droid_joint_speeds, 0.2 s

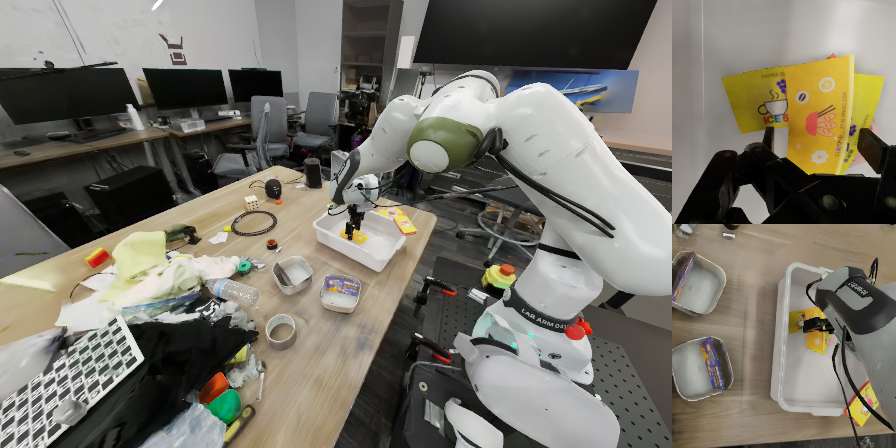R joints 11 53 -33 -105 46 143 128, 567 -233 28, -1 0 -100, 0 -100 0, 74. Camera 276 507 657, 37 -72 -59, -87 -48 3

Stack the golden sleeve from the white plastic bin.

[0.00, 0.04, 0.01, 0.02, 0.01, 0.02, -0.01, 0.11]
